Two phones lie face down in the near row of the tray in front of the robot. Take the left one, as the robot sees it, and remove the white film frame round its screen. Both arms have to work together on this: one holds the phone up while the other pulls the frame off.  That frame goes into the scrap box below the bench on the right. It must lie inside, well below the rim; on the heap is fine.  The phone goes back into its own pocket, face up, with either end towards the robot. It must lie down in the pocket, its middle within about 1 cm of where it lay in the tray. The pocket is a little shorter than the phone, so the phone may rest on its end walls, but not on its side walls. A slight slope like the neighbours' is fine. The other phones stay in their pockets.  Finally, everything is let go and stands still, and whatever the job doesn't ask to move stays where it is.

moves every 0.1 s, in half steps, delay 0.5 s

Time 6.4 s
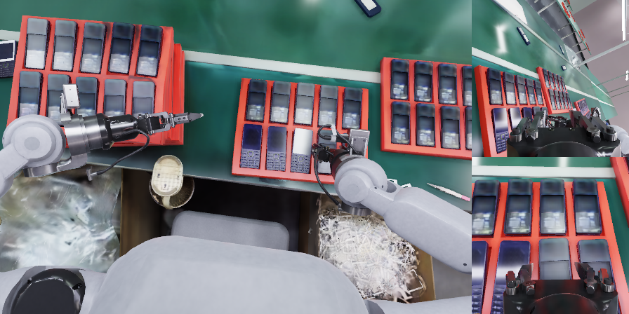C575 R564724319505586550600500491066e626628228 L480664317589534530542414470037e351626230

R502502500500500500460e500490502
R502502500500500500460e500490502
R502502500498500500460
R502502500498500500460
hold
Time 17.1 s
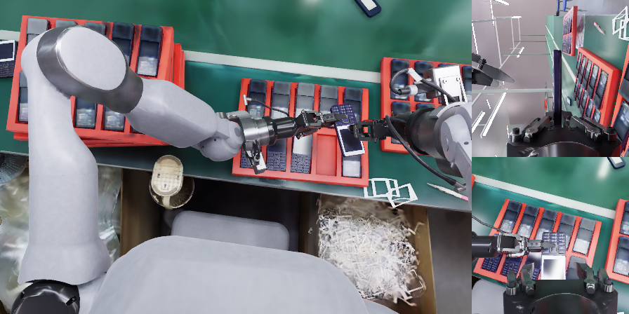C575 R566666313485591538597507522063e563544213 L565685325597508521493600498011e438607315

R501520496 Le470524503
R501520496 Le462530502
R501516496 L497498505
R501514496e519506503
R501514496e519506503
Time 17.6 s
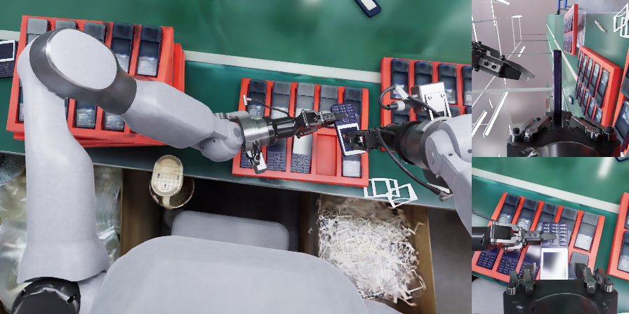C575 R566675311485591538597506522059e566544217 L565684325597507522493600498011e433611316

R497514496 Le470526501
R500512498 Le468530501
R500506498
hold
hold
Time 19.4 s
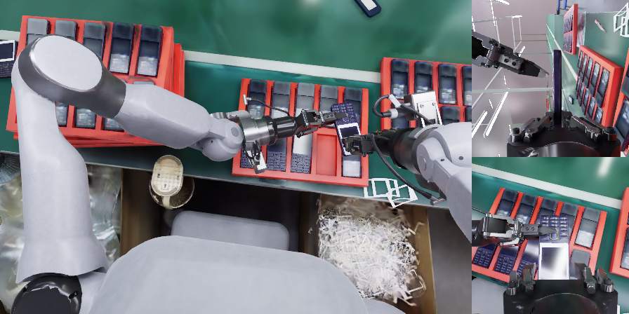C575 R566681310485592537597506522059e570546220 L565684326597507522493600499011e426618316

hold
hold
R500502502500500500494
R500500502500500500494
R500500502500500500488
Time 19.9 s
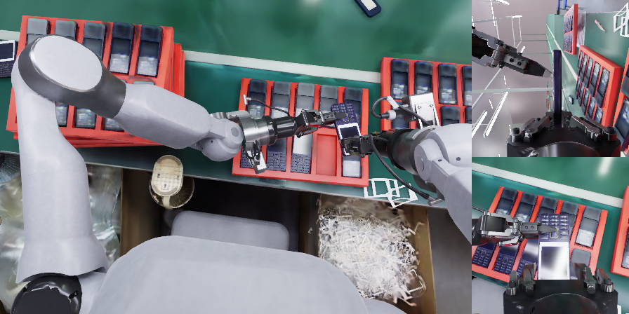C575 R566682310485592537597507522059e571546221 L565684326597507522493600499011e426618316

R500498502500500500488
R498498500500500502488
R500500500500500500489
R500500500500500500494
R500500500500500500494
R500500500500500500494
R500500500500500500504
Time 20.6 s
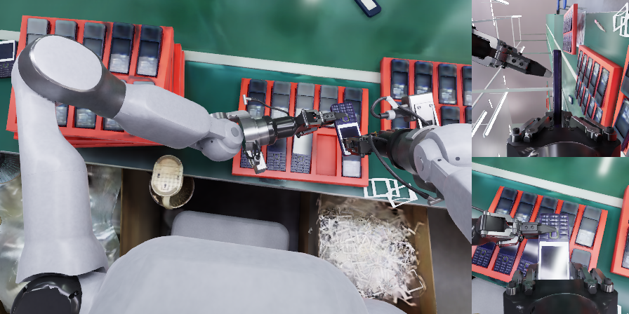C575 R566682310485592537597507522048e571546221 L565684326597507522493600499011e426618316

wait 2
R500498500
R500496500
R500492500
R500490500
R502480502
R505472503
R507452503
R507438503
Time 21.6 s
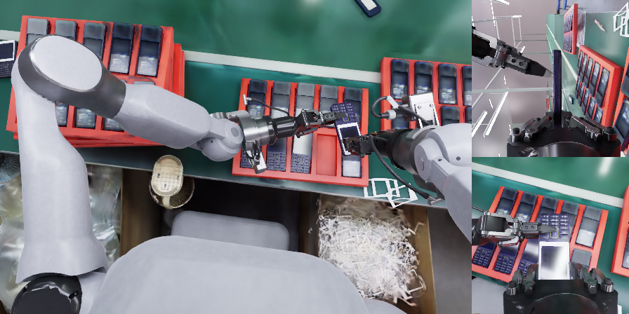C575 R566682310485592537597507522048e571546221 L565684326597507522493600499011e426618316

R509456505
R507484505
hold
hold
R514500472
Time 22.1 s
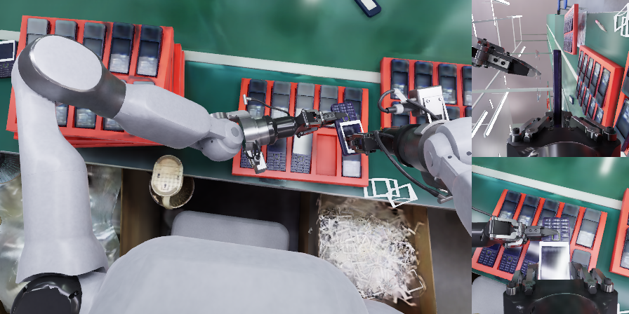C575 R566675310484592536597508522048e568545216 L565684326597507522493600499011e426618316

R526502445
R528504431
R515504455
R515508457
R521516444e490504463
R526520433e491506457
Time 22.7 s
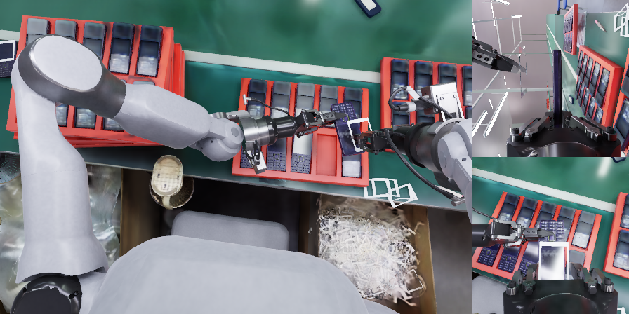C575 R569671307486592537597506522048e566545210 L565684326597507522493600499011e426618316

R515514457
R514520461
R518530450
R521538438
R510524462
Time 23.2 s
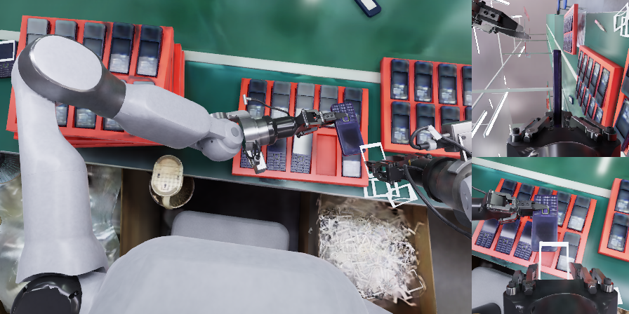C575 R575673293485592537597506522048e566546199 L565684326597507522493600499011e426618316

R511528466
R518540459
R518552449
R509534468
R508536472
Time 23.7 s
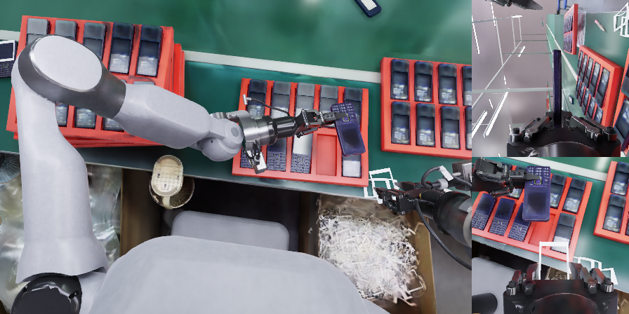C575 R581679282486592537597506522048e567548192 L565684326597507522493600499011e426618316

R515548467
R515562457
R508540472
R506542475
R514554473
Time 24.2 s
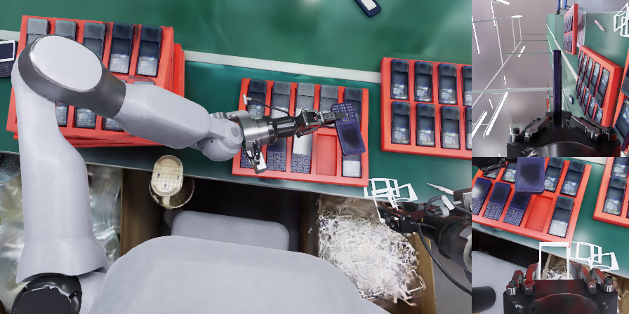C575 R585688273486592537597506522048e571551191 L565684326597507522493600499011e426618316

R515566465
R511542478
R509544480
R513558480
R514570472
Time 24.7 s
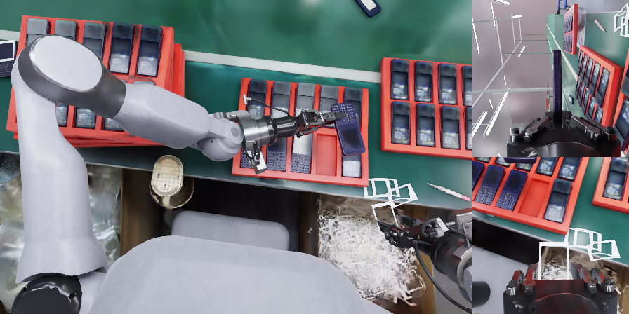C575 R588700265485591538597506523048e580554193 L565684326597507522493600499011e426618316

R509544480
R509546482
R512560484
R512572476
R510546484
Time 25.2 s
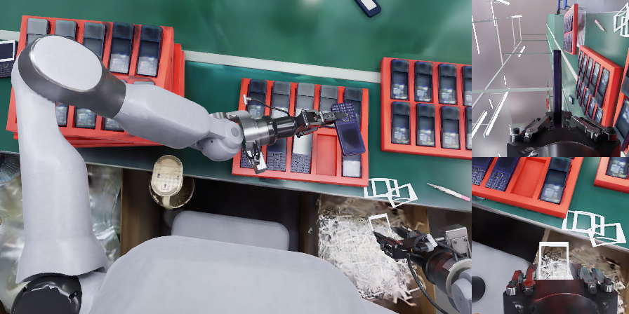C575 R591714260485591538597507522048e593562197 L565684326597507522493600499011e426618316

R510546486
R510560486
R511574480
R510548486
R510548488
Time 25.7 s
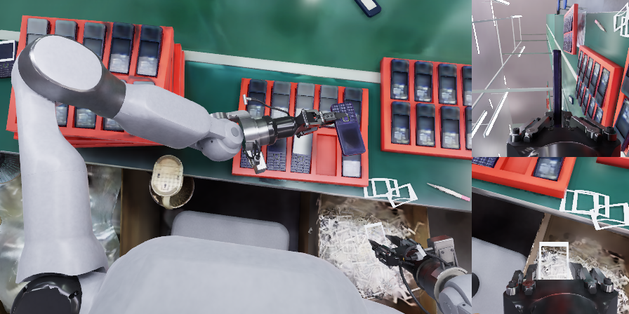C575 R594728255485592537597507522048e605572200 L565684326597507522493600499011e426618316

R511560490
R508574485
R508548489e523542517
R508548489e521544517
R511562492
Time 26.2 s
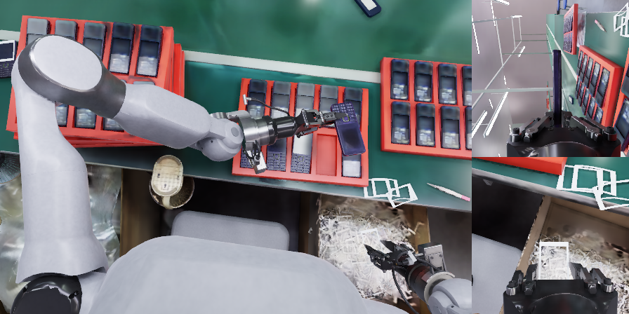C575 R596741252485592537597507522048e614584203 L565684326597507522493600499011e426618316

R509574491
R509548493
R509548493
R509562493
R506576489
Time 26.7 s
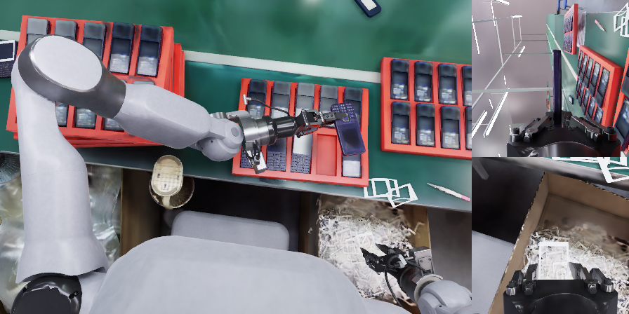C575 R597755250485592537597507522048e620597206 L565684326597507522493600499011e426618316

R509548491
R509546493
R509554494
R505558493
R509546494
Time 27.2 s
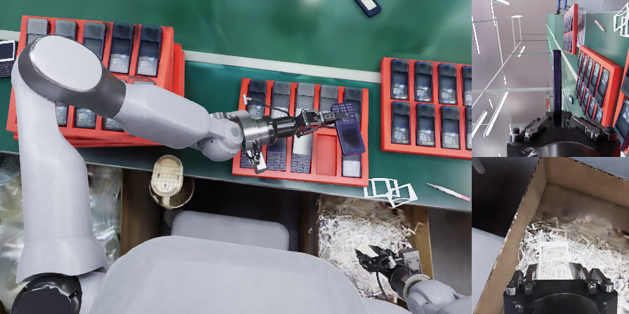C575 R598770249485591537597507522048e625613206 L565684326597507522493600499011e426618316

R505532495
R503526495
R503524495
R501522496
R501518496
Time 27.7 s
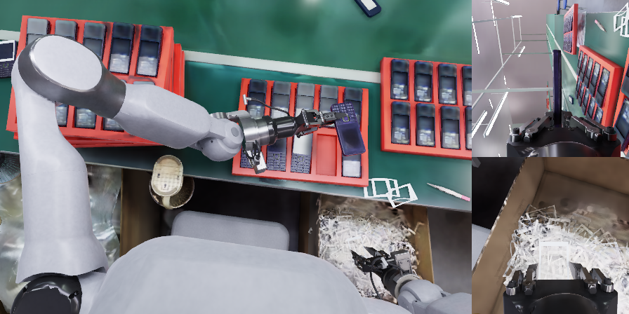C575 R599783248485591537597507522048e626625206 L565684326597507522493600499011e426618316

R499514496
R501514496
R499514496
R499514496
R499510496
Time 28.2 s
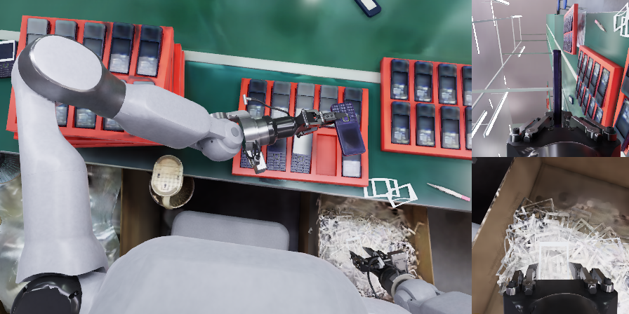C575 R600789247485592537597507522048e626631207 L565684326597507522493600499011e426618316

R499506496500500500516
R499502496500500500516
R497502496500500500513
hold
hold
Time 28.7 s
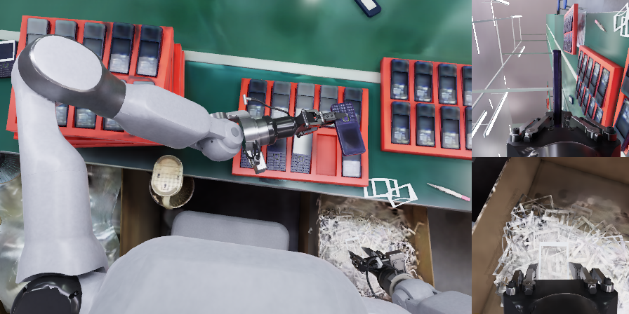C575 R601792247485592537597507522048e626634207 L565684326597507522493600499011e426618316

hold
hold
hold
hold
hold
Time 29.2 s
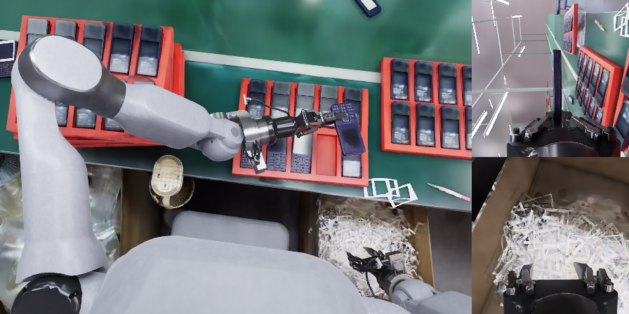C575 R600792247485592538597507522063e626633207 L565684326597507522493600499011e426618316

hold
R496454503
R493408505
R489386510
R480386517
R479386522
R479386522
R477386524e467386519
R478386526e457384523
R475388522
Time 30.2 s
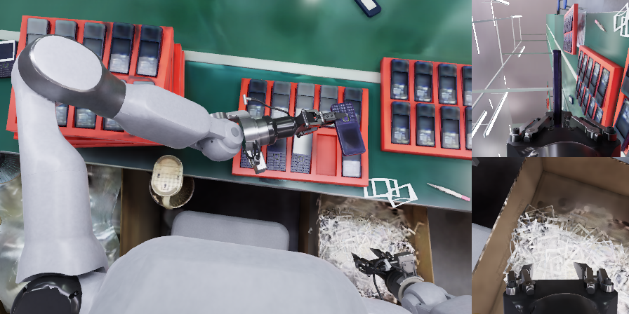C575 R600776247486592537597506522063e625618207 L565684326597507522493600499011e426618316

R475388524
R477390532
R475392534
R476392538e411402500
R476392540e400408498
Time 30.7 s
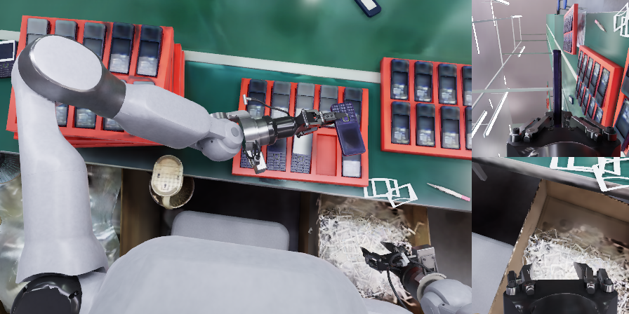C575 R597747251486592537597506522063e617589209 L565684326597507522493600499011e426618316

R474396543
R473396547
R472398553
R470402555
R469408562
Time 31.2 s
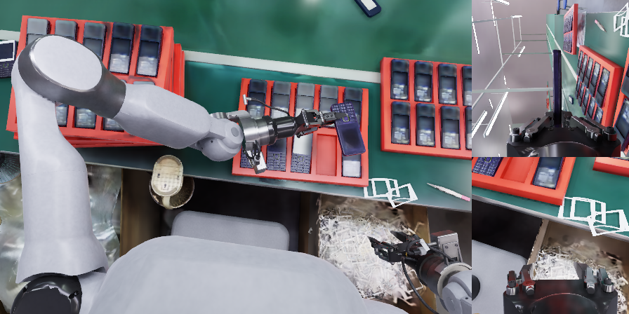C575 R593720259486592537598507521063e598564208 L565684326597507522493600499011e426618316

R468410568
R467418574
R468422582
R469442576
R472458569e510502500
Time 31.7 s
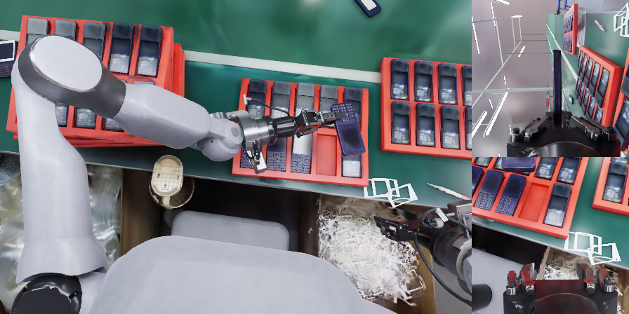C575 R587695271485592537598507521063e573548203 L565684326597507522493600499011e426618316

R472468563e523506502
R481476544
R483488543
R474494555
R468492568e516500550
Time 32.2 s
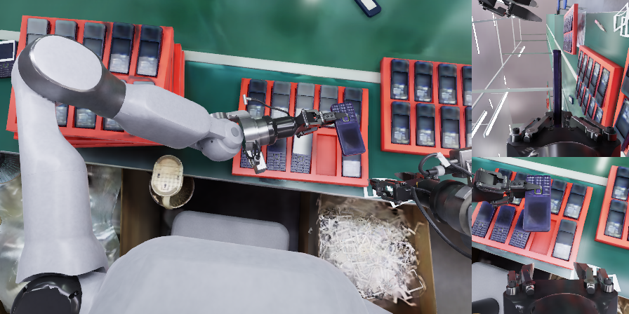C575 R578677288485592537597507521063e561544203 L565684326597507522493600499011e426618316

R482494541e515502528
R480504542
R477514546
R475514548
R482510539
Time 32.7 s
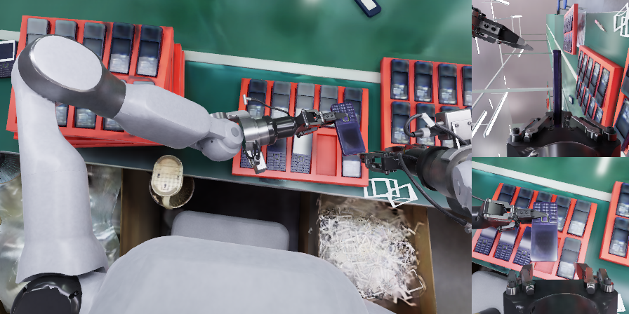C575 R573673302485592538597507521063e564544208 L565684326597507522493600499011e426618316

R486506528
R489508522
R491508520e511506520
R490508516e513506516
R490506514
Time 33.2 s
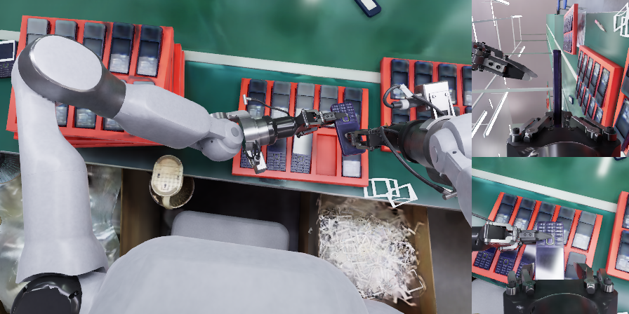C575 R568675313485592537597507522063e567545219 L565684326597507522493600499011e426618316

R492506511
R492506511
R492504511
R494504511
R495502509
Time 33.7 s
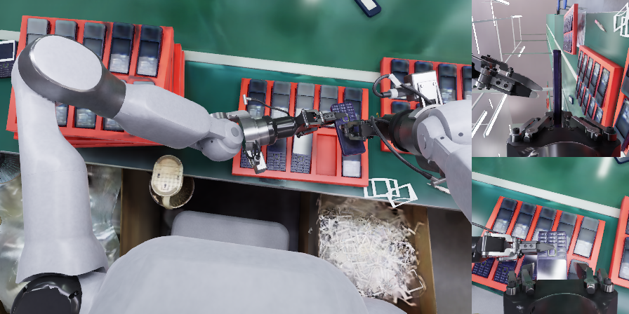C575 R566678318486592537597506522063e569546224 L565684326597507522493600499011e426618316

R495502505
R496500503
hold
hold
hold
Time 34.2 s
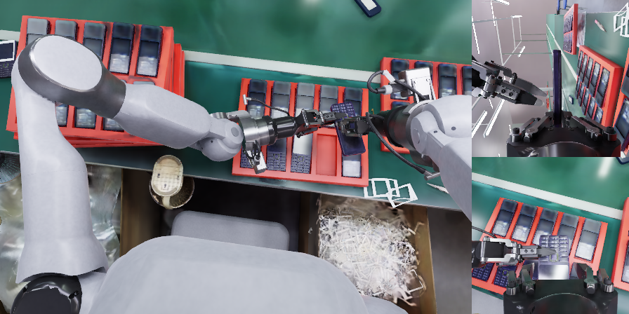C575 R565679320485592537597507522063e569546228 L565684326597507522493600499011e426618316

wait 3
R498506502
R498512502
R500514500
R498512498
R498512498
R497514496
R497512496e517508503
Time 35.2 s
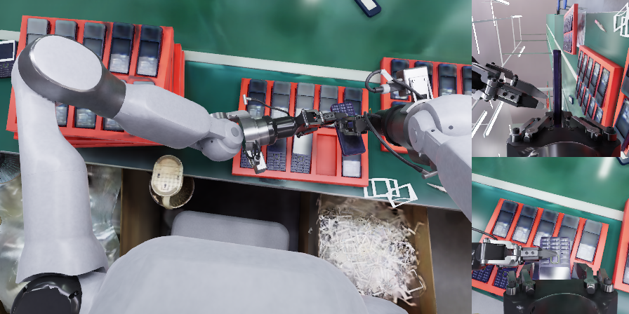C575 R564680321485591538597506522063e569546229 L565684326597507522493600499011e426618316

R497510496e516506501
R497508494
R499506494498500500460
R499504496498500500460
R497502496498500500460
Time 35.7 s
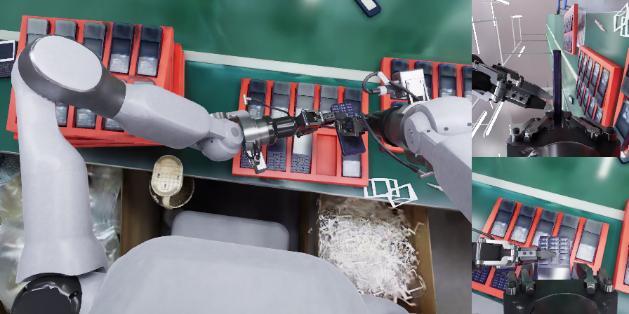C575 R564682321486591538597506522063e570547231 L565684326597507522493600499011e426618316

R497502496498500500460
R497502496498500500460
hold
hold
hold
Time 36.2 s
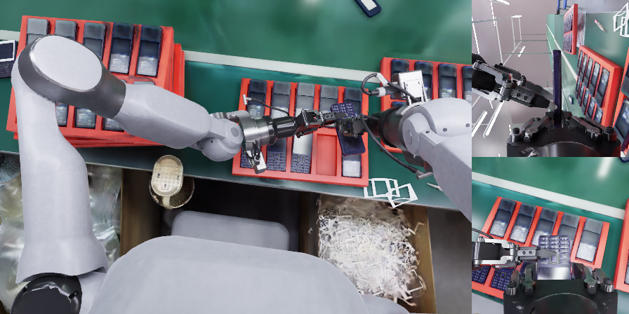C575 R564683321486591538597506522054e572548231 L565684326597507522493600499011e426618316

hold
L502500502500500500522
L502500502500500500522
L500500502500500500518
R503498504 L500502500500500500505
R503498504
hold
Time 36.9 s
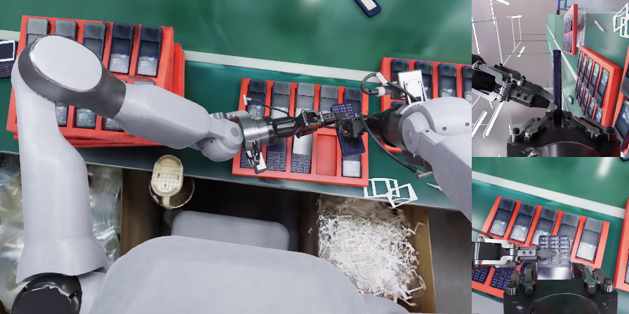C575 R564683321486592537597506521054e571548231 L565684325597507522493600499012e426618316

hold
L475498494
L451496487
R502514500 L433496484
R502530500 L428496481
R499556492502508500490 L435496484e434490482
R498572490504516497490 L443496485e440494481
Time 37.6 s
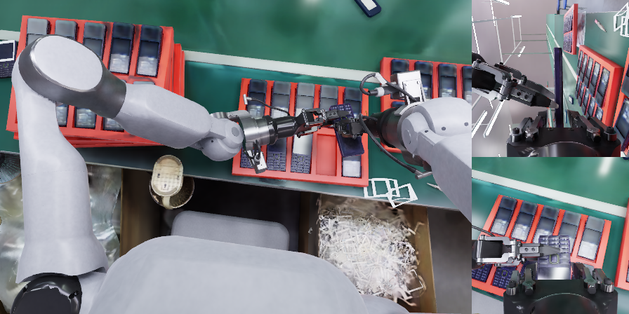C575 R563684320485592537597507521054e572548232 L565684325597507522493600499031e425617316

R493578483502518500490 L451496485
R494576485504518499490e537534553 L451496485
R494578485504518497490e543544556 L449494486
R491576483502518498490 L449494488
R492572485504516497490 L453496487
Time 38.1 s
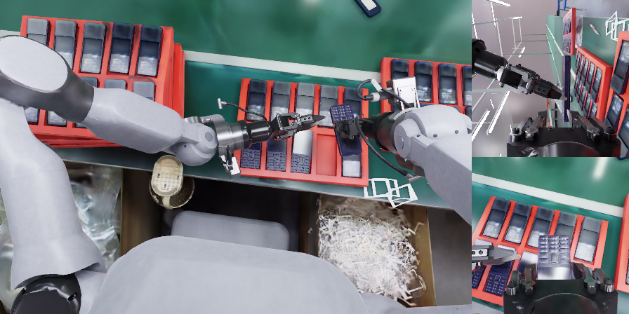C575 R565690322489591540598505517054e574550237 L550683322597507522493600499031e413614313

R494564487504514499490 L460496488
R494554487500512500490e543554540 L466496491
R494542491500510500490e545550525 L474496492e469498483
R491532495502508500490 L479496493e471500484
R495520497 L487498496
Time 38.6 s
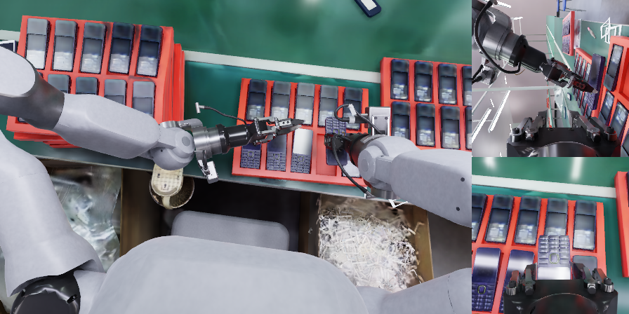C575 R565708321499589546600501500054e581559251 L537683320597507522493600499031e402612308

R495510495e522516499 L487498494
Re526514488 L485498494
R498502498 L483498495
L487496494
L489496496
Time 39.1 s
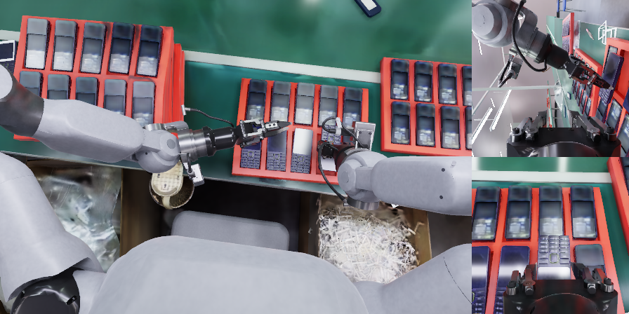C575 R565719319505588548600499491054e587569261 L530682318597507522493600499031e395611305

L489496496
Re520510489 L487496496
Re522512486 L491496495
L495498497
L497498496
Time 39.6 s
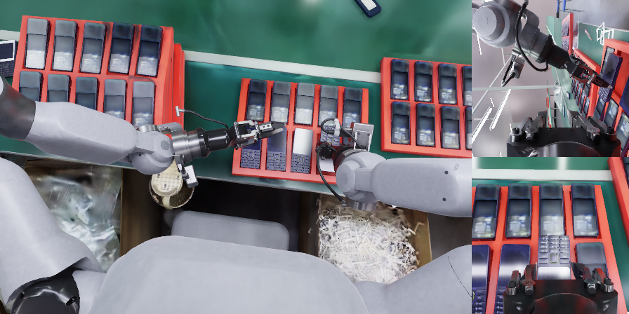C575 R564720319505588548600500490054e590571260 L527682317597507522493600499031e393610303

hold
hold
L502498498
L500498498
hold
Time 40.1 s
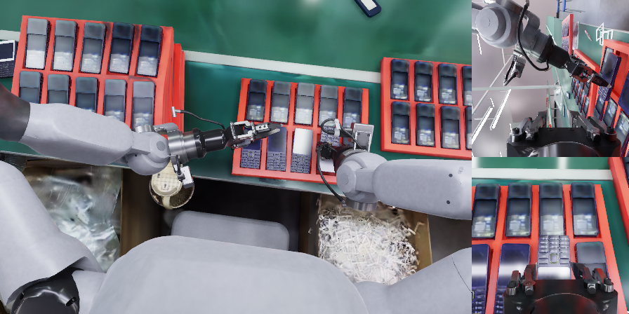C575 R564720319505588548600500490054e593573259 L525682317597507522493600499031e391610302

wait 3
R500510500
R500518500
R502518500
R502512502
R503510504e512514502
R501510504e512516502
R500512502
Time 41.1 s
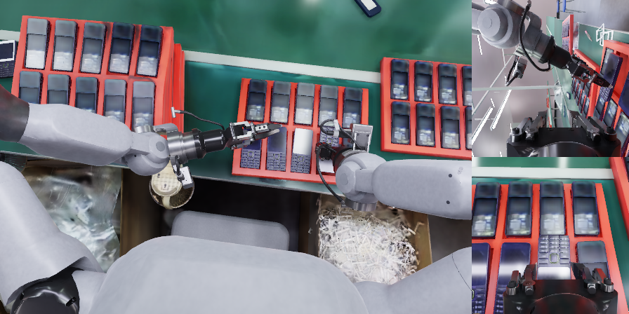C575 R564721318505588548600500491054e593574260 L525681317597507522493600499031e391609301

R500508502
R503506504
R501506504
R501504504
hold
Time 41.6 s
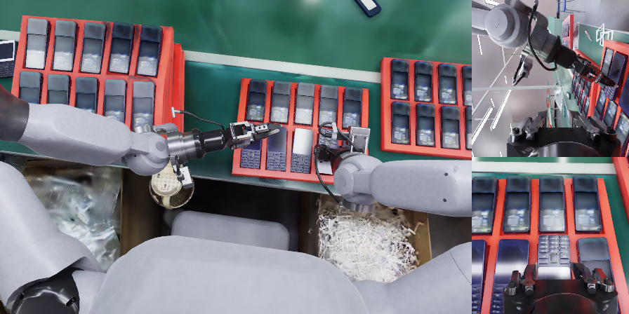C575 R564725318505588547600500491054e595577262 L525681317597507522493600499031e391609301

hold
hold
hold
hold
hold
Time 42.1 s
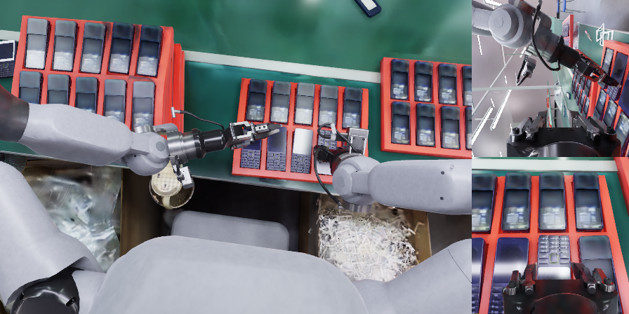C575 R564726318505588547600500491054e595579263 L525681317597507522493600499031e391609301

hold
hold
R500500498500498500514
R500500498500498502508
R502500498500500500507
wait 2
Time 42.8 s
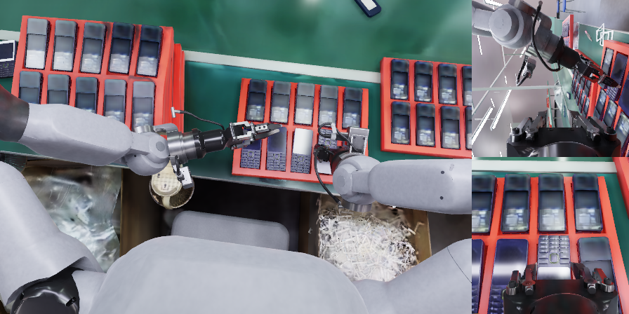C575 R564726319505588548600500490054e595579263 L525681317597507522493600499031e391609301

hold
R500486498
R500470500
R498442490
R499420480
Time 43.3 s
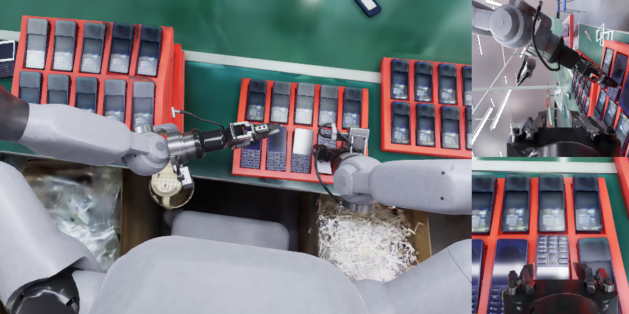C575 R565726319505588548600499491061e595578263 L525681317597507522493600499031e391609301

R496410476e511446391
R497410478e514456382
R497422480
R500434486
R501466492
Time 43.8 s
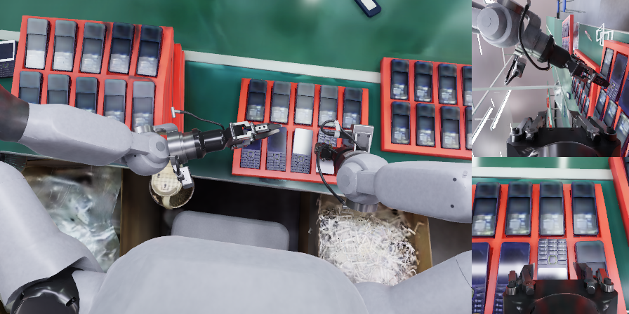C575 R564718318505588548600499491061e595573255 L525681317597507522493600499031e391609301

R502488498e507502481
R501502496e509506494
hold
hold
hold
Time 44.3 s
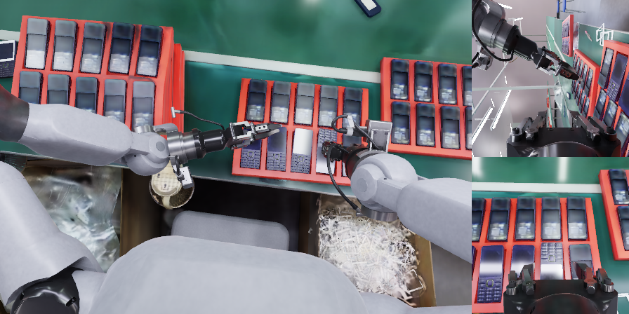C575 R564699313505588548600500491061e595563233 L525681317597507522493600499031e391609301

hold
hold
hold
hold
hold
